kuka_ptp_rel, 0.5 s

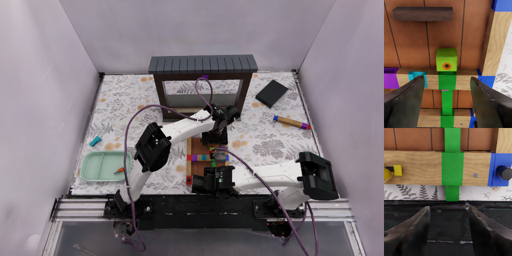R joints 84 87 56 -54 29 84, 77 -49 67, 48 2 -87, 0 -100 -3, 45. L joints -55 126 110 -65 -12 -54, 262 -52 72, 25 0 -97, 1 -100 0, 54. Camera -179 23 949, 51 2 -86, 0 -100 -2

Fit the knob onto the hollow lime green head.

R: PTP_REL {A1 0.01, A2 -0.09, A3 0.19, A4 -0.25, A5 0.00, A6 -0.01}
R: GRIP(45.7)
L: PTP_REL {A1 0.01, A2 0.02, A3 0.05, A4 -0.14, A5 0.00, A6 0.01}
